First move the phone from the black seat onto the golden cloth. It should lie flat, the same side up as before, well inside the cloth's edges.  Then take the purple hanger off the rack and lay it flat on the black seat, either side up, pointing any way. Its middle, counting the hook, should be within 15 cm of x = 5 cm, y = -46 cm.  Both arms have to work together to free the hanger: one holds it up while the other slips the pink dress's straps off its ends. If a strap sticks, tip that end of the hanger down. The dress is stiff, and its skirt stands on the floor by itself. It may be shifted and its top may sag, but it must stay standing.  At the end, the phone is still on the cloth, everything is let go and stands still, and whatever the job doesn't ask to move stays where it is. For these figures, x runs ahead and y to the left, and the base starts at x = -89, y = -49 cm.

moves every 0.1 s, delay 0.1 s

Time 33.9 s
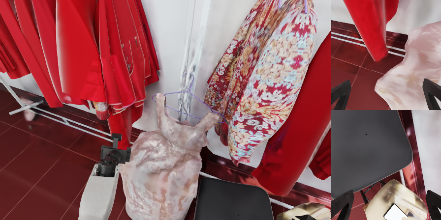C546 R626694280491583554557459572089e674557211 L443685363494562578599514497089e449654211 E500544

R472478501508508507500
R472479500507508507500
R472478502507508507500
R472478504508509507500
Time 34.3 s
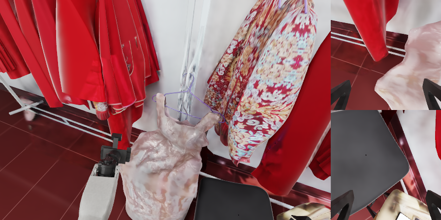C546 R615685280490576564568458560089e674556211 L443685363494562578599514497089e449654211 E500544

R472479505508509507500
R470480507508508508460
R469480508507507508460
R470479509507507508460
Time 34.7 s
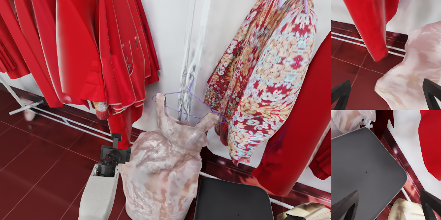C546 R604677283491568573578459547065e673559210 L443685363494562578599514497089e449654211 E500544

R471479511506504508480
R470480512506502508500
R471479513506501507500
R471478515506501508500
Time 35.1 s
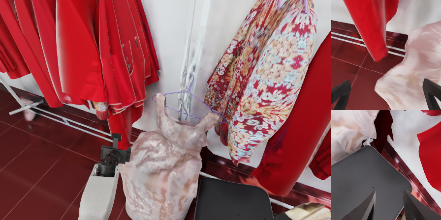C546 R593669286489561578584464541034e673565207 L443685363494562578599514497089e449654211 E500544

R471478516506501508500
R472479518506501508500
R481486512504501505500
R481487512504500505500e494522489
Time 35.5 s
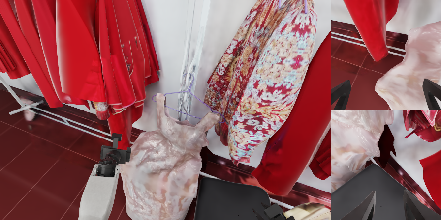C546 R582661291483554583588470537034e671572205 L443685363494562578599514497089e449654211 E500544

R477484515505500506500e492528486
R471482516505501507500e488536485
R476492504502501506500
R478489509503500506500
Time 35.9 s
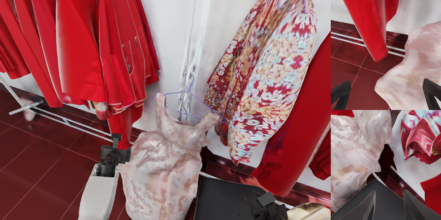C546 R574654298481546587590473534034e668581202 L443685363494562578599514497089e449654211 E500544

R477483516505500506500
R473478522506501507500
R479485514504501506500
R479485514504500506500e483532490
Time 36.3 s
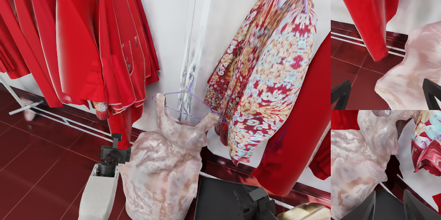C546 R565649303477540589592479533034e664593199 L443685363494562578599514497089e449654211 E500544

R477484516505500506500e479537490
R472481517505501508500
R477490509502501507500
R480485514504501506500 L506491500503503498500
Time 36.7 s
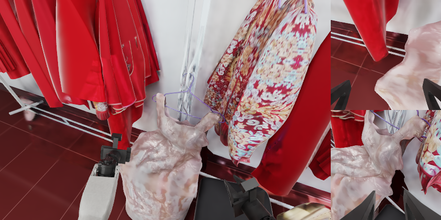C546 R556643308474533591593485532034e656605197 L443685363494562578599514497089e448654211 E500544

R478483518505501506500 L511482500506506496500
R473479522506501507500 L514475500508508495500
R480485515505500505500e476529501 L507486497505505498500
R481487516504500506500e476528502 L508486497505505498500
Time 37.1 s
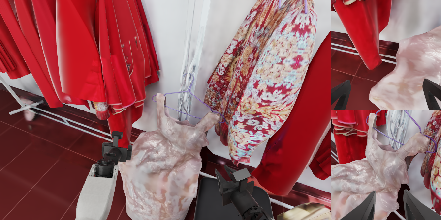C546 R547636315473524593595490531034e648617199 L447677364503555583599509491089e447654210 E500544

R480488518504501507500 L513482498506507496500
R477485524505501507500 L515476498507508495500
R484485517504500505500 L507485499504504498500
R486487519504501505500 L508486499505505497500
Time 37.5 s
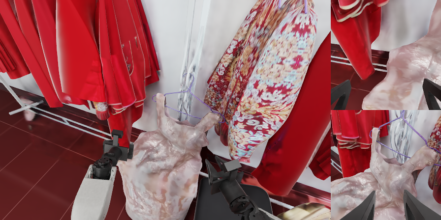C546 R540631322472517594595495530034e639627201 L451670363512548587598506483089e444654208 E500544

R485488524504503505500 L512481499507507496500
R480486529504504506500 L514478498507508495500
R481481533505506505500 L514478501507507496500
R485483534504509503500 L516479505508508495500
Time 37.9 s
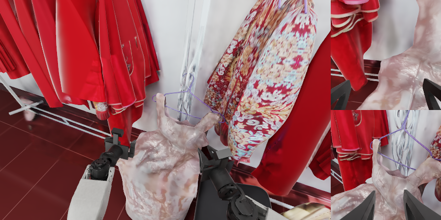C546 R534626331474510596597500526034e628635207 L456663363523540589597502475089e442653207 E500544

R486486535502510502500e448529520 L516480507508508495500
R487486535502509502500e446527519 L517482511506506495500
R488488537502509503500e446524520 L517482516504504495500
R491489539502510503500 L519483518504503494500
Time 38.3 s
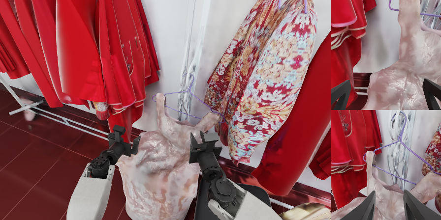C546 R528622343485507599599501515034e612645215 L463656365533530589594498466089e441653208 E500544

R493491527502507502500 L513487513503502496500
R495490526502506502500e462510514 L515491515502502495500
R496492530502508501500e456510515 L518491520502502494500
R493496536501509502500 L521490524502502494500
